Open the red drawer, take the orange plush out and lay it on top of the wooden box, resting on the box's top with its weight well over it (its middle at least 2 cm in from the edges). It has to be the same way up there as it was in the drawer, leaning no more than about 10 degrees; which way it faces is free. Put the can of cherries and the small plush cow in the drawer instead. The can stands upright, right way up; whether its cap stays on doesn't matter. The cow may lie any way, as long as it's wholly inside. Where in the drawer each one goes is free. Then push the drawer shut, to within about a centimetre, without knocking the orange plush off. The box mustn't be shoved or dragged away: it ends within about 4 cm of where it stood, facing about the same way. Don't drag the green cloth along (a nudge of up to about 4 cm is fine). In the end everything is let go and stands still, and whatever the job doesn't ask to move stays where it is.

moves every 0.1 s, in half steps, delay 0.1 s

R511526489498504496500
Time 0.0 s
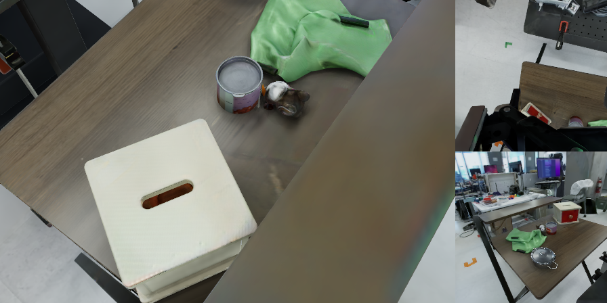C563 R424506372479596482542526587088e349446464

R522550476497508492500
R531574465497514490500
R536586459497516488500
R538588457497518488500
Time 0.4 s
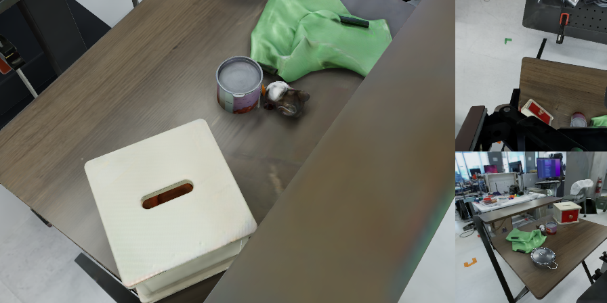C563 R427512369481596481546526585088e351445462

R538586457497518486500
R527560470497514490500
R529560470497514488500
R531562469497516486500
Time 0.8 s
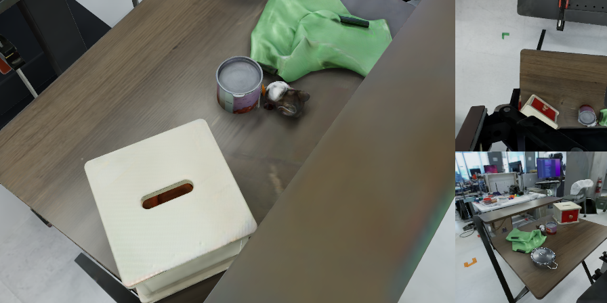C563 R432524363484597480552525582088e355444458

R535572465497516486500
R526556472499514488500
R529562470499514488500
R533564469499516488500
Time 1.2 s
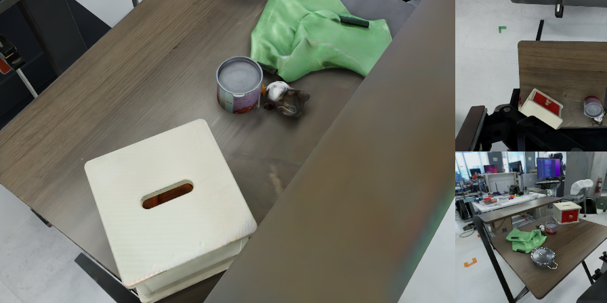C563 R436533359488597479558524578088e359443454

R537574463497518486500
R526558472499514488500
R529562470499514488500
R531564467497516488500
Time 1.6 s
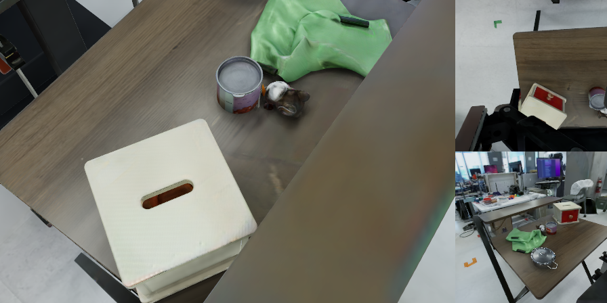C563 R441543354492597478563522574088e365443449

R535574463497518486500
R527558470499514490500
R527562468499514490500
R531564463497514488500
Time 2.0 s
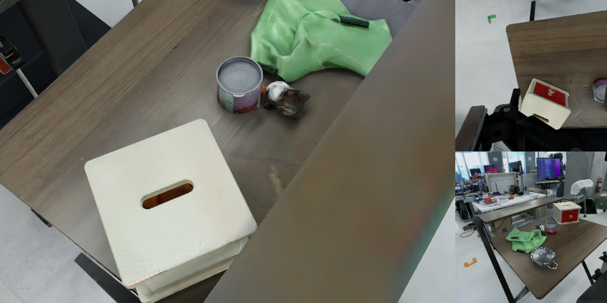C563 R445553350495597477569520570088e370443443

R536572457495516486500
R525558466497512490500
R525562464497514492500
R530564460497514490500
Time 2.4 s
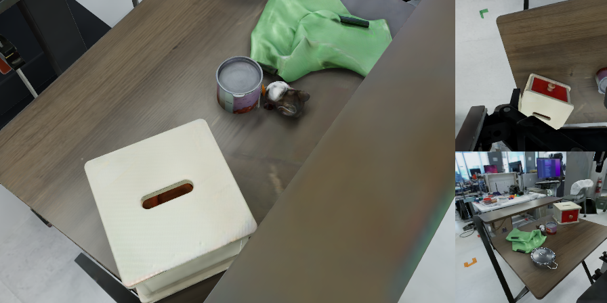C563 R450562346500597476574516566088e376444436

R536570453495516490500
R528554458497512492500
R530560454495512492500
R534562451495514492500
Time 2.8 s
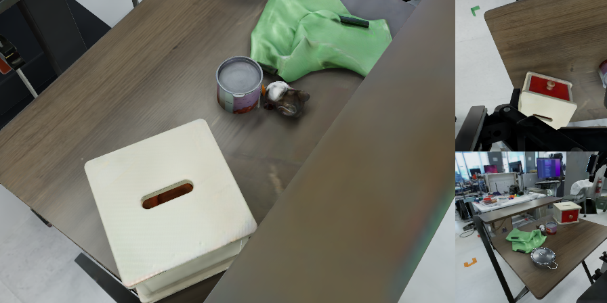C563 R454572343503597475578513561088e382447429

R539572445493516489500
R530556454495512494500
R532562453495512494500
R536564451495514492500
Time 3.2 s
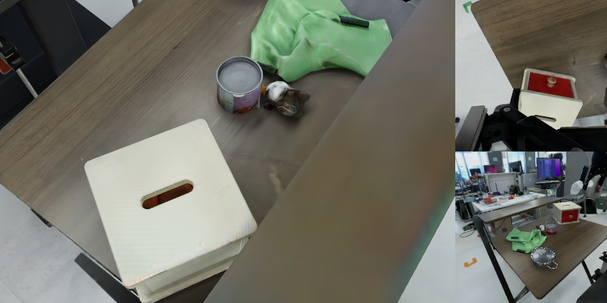C563 R458581338506596473582510556088e389451422

R541572447493514489500
R534558457495510492500
R536562457495512492500
R540564453495512492500
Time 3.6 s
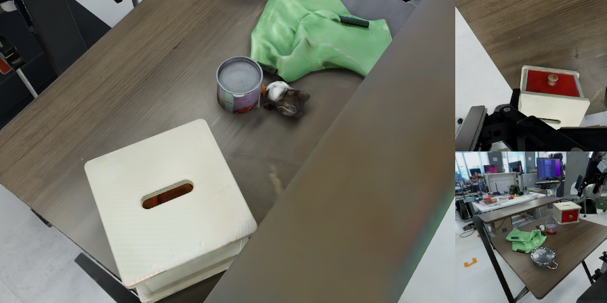C563 R462591333509595471586507550088e396456415

R542568451493514489500
R538558459495510492500
R534554461495510494500
R531546463495508494500
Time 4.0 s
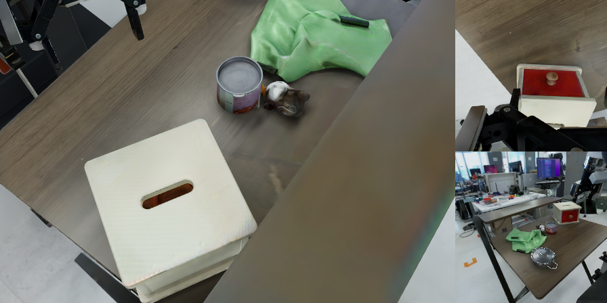C563 R466600329512594469589504545088e402462409

R529538464495508494500
R527534468496508496500
R523528472496506496500
R520522476496506496500
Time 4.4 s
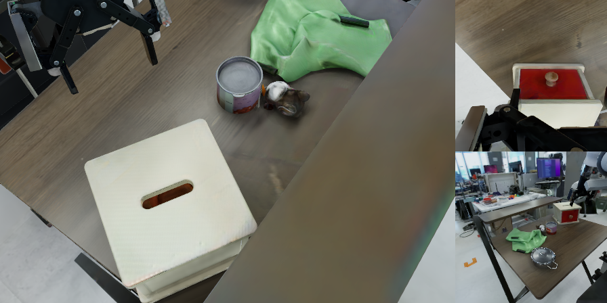C563 R469606326513594468591502542088e406467406

R518518477496504496500
R518516479496504498500
R518516479496506498500
R518516481496506496500
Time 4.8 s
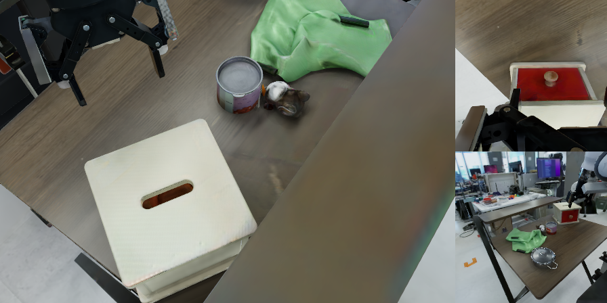C563 R471609324514593467591501541088e409470404

R514514483498504496500
R509510487
R507504487
R507500489
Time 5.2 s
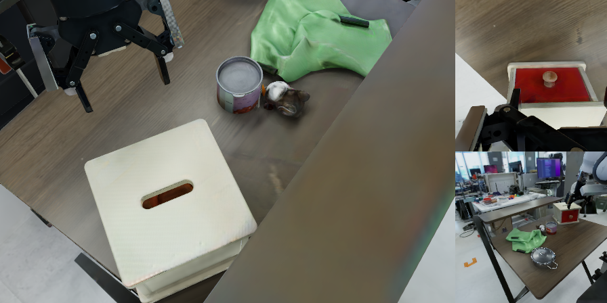C563 R472611323514593467592501540088e410472404

R505500488
R505500490
R503500490
R503502494
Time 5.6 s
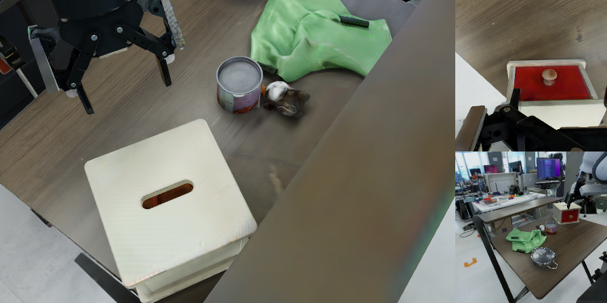C563 R472610322514593466592500540088e410472403

R502502496
hold
hold
hold
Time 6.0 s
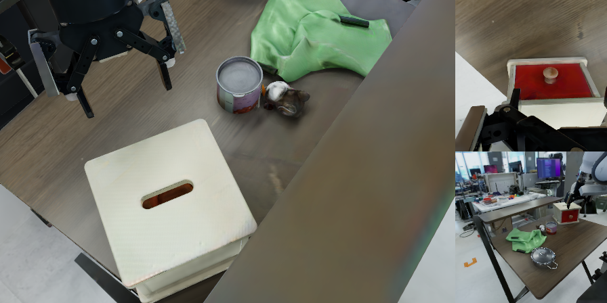C563 R472611321515593466592500539088e410473403

hold
hold
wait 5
R501526490500500502480
R504552480500498502480
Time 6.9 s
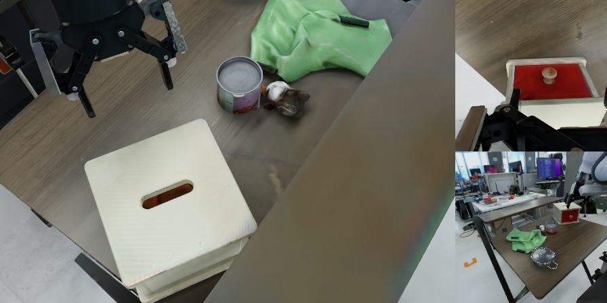C563 R473611321515593466592500539087e411474402

R506558476498498502482
R508566473498498500466
R510562473498498500474
R510556473498498500476
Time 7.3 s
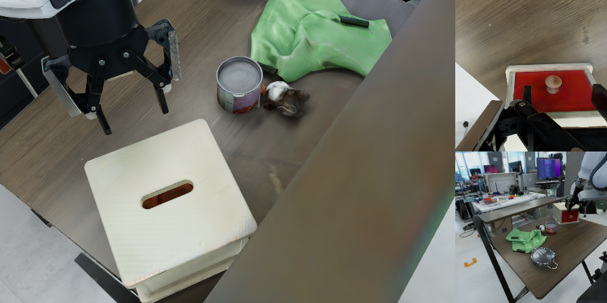C563 R473618320514593466592500539062e413479400

R510546475498496500485
R510538477498496500494
R508524483
R507520485
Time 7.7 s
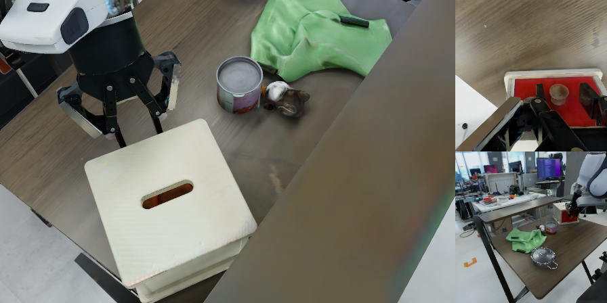C563 R474625317515593466592500539042e415485397

R507518489
R507518489
R507520489
R507522489
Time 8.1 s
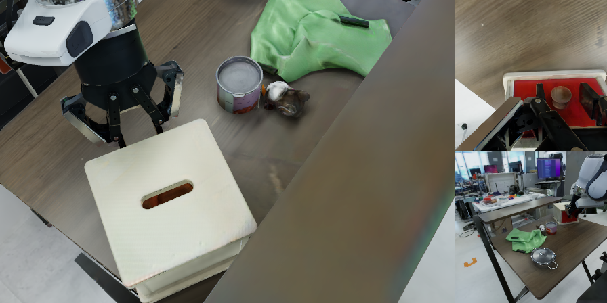C563 R474627316515593466592500539042e416487395

R505518490
R505512492
R505506494
R503504494
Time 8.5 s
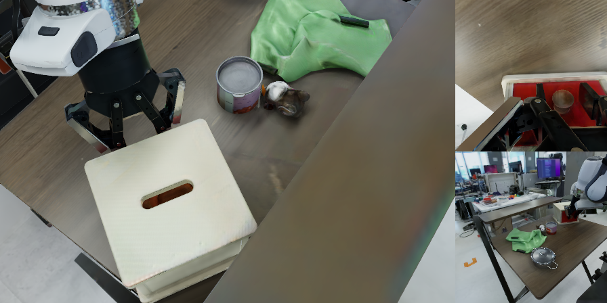C563 R475629315515593466592500539042e416489394

R502502496
R502502496
hold
hold
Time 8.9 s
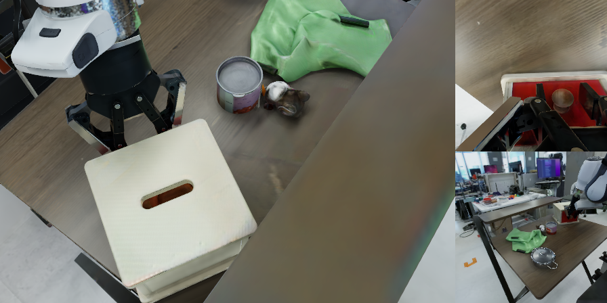C563 R475629314515593466592500539042e417489394

hold
hold
hold
hold
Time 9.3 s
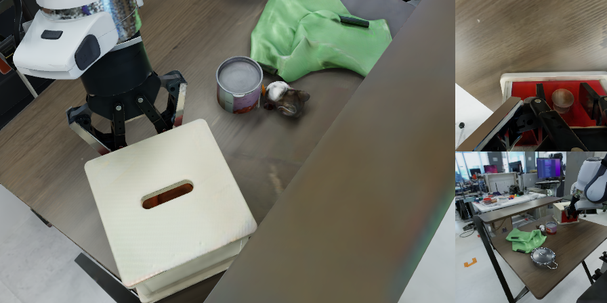C563 R475630314515593466591500541042e417490394

R498500500500500500460
R498500500500500500460
R498500502500500500460
R500500502500500500470
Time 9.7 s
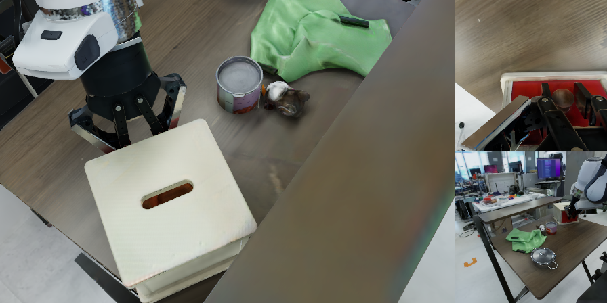C563 R475630314515593466591500541027e417490394

R498500502500500500477
R498500502500500500477
R498500502500500500477
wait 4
R488500527
R475500552
R465500577
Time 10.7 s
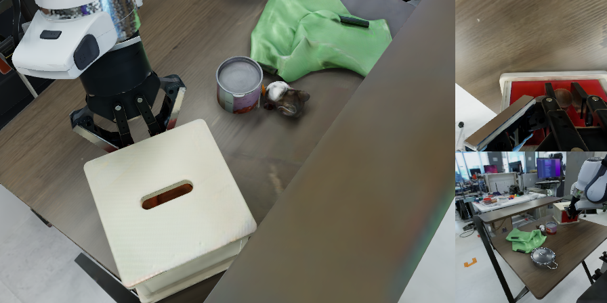C563 R475630314516592465591500541024e417489395

R458500597
R463500583504504504490
R465500581504504504490
R468500573504504504490
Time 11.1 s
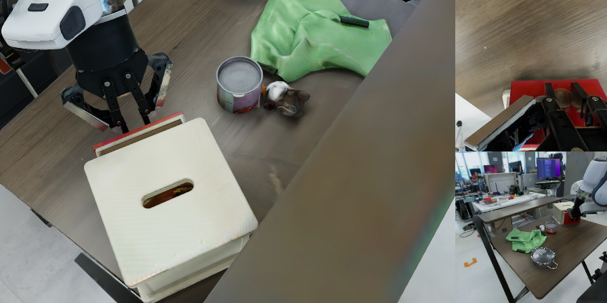C563 R471630323517592465591499542024e419486399

R470500570504504504490
R475500560504504504490
R477500554504504504490
R480500548504504504490
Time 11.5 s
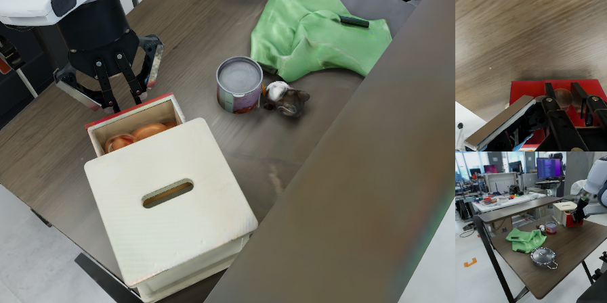C563 R468630330517592465591499542024e420484402

R482500545504504504490
R485500539502504504490
R487500537502504504490
R487500535502504504490
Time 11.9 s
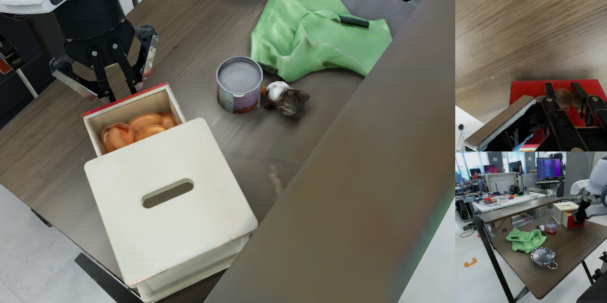C563 R466630333517592465591500542024e421483404

R487498535504504504490
R487498537504504502490
R487498531
R490498527
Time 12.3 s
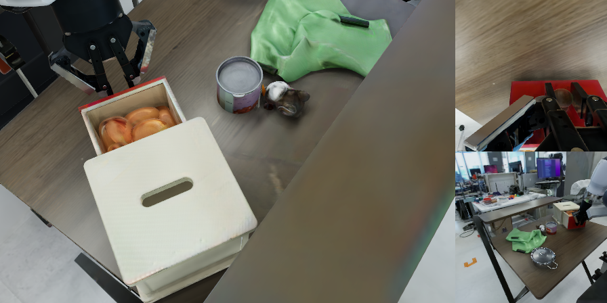C563 R465630336517592465591500542024e421482406

R492498521
R494496518
R495496516
R495496516
R497496516
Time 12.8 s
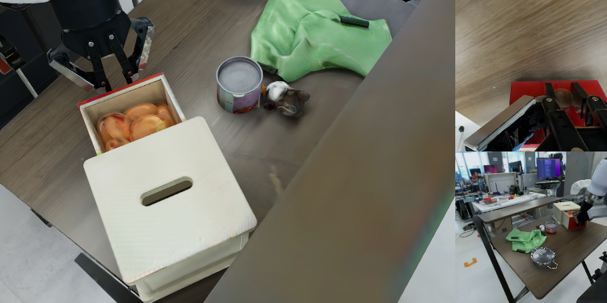C563 R465630337516592465591500542024e422482406

R497496510
R497496506
hold
R498496498
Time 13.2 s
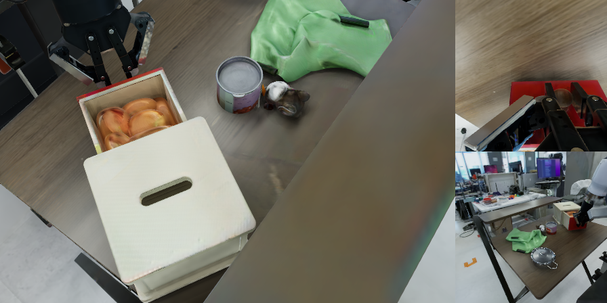C563 R464630339516593466591500541024e422481407

R498498498
R498498498
R498498496
R498498496
hold
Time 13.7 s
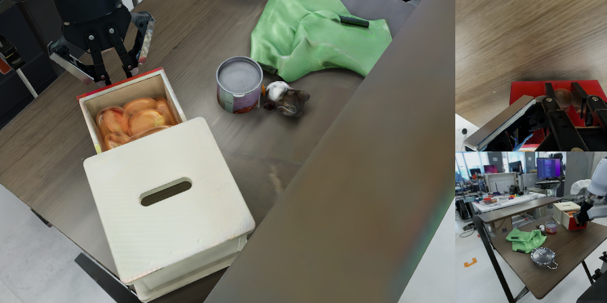C563 R464630339515593466591500540024e422481408

hold
hold
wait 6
R500500498500500500521
R500500498500500500521
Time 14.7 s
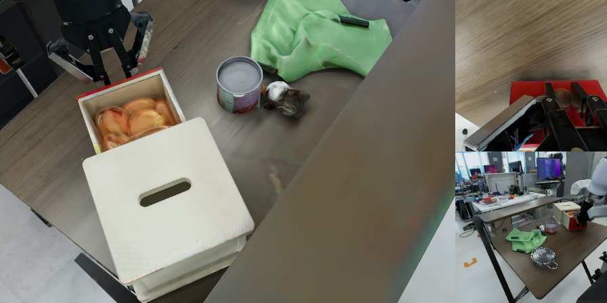C563 R464630339515593466591500540024e422480408

R502500498500500500521
R504500498498500500513
R506500501498498500505
R508500503
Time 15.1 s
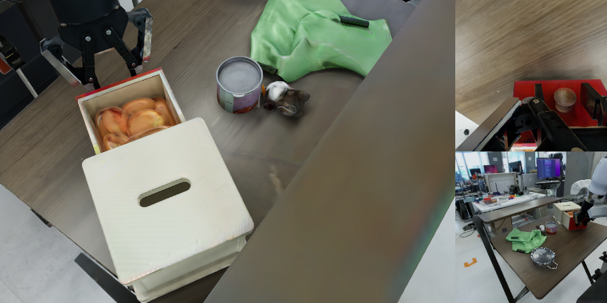C563 R463630338514593466592500540044e421480407

R506500503
R506500503
hold
hold
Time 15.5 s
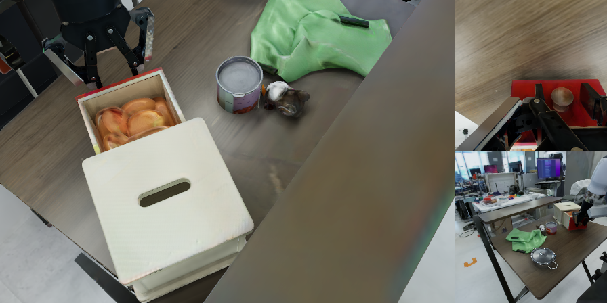C563 R464629339515593466591501540044e422480408

hold
hold
R495464506
R493424511
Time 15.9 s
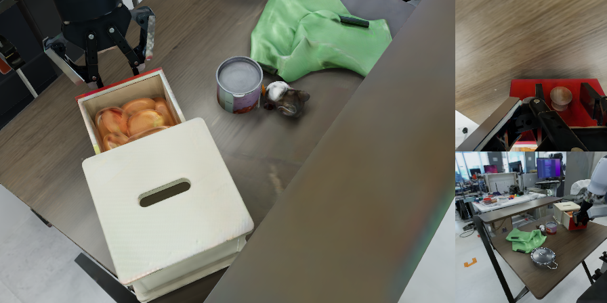C563 R464629339514593466591501541044e422479409

R495382512500500498519
R493352511502500500519
R499378494504500502517
R502416480506498503509
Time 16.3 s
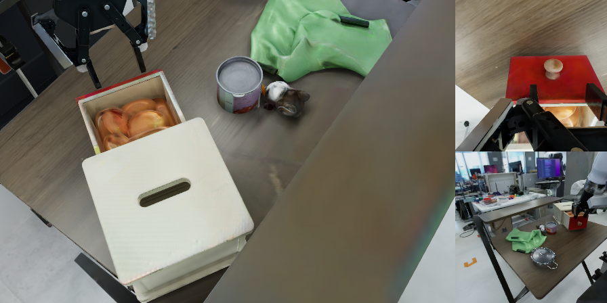C563 R466616337516592464592500540059e417472412

R502458476506498503500
R502494472506498503500
R509510471
R513514471
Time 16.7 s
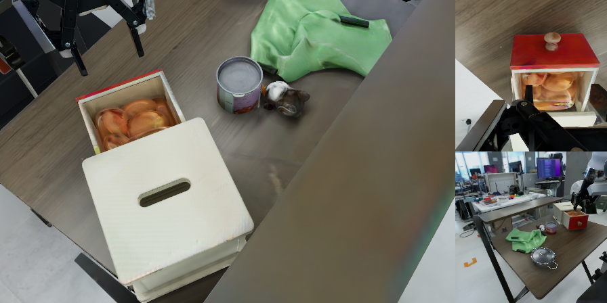C563 R466607333515593465592500539064e410466412

R516516473
R516518475
R514518477
R514516477
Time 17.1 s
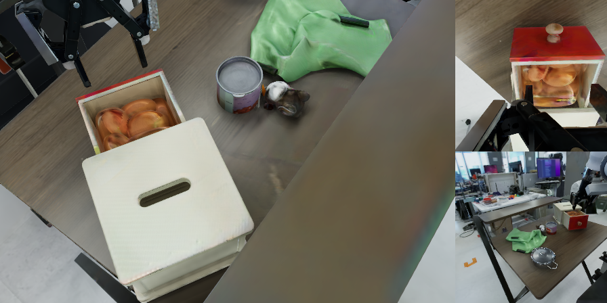C563 R468608330515593466592500539064e410467410

R514516477
R512514479
R509512485
R507512491
